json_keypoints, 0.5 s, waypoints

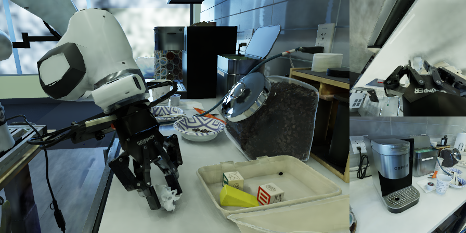R 573 -450 26, 35 -37 -86, 72 69 -1, 48. Camera 563 -816 286, 7 95 -30, 100 -8 -1
{"arm": {"points": [530.4, -405.3, 129.0, 547.9, -474.0, 26.3, 597.4, -426.7, 25.9]}}

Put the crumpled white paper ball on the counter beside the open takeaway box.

{"arm": {"points": [530.2, -404.1, 128.6, 547.9, -472.1, 25.4, 597.2, -424.5, 25.3]}}
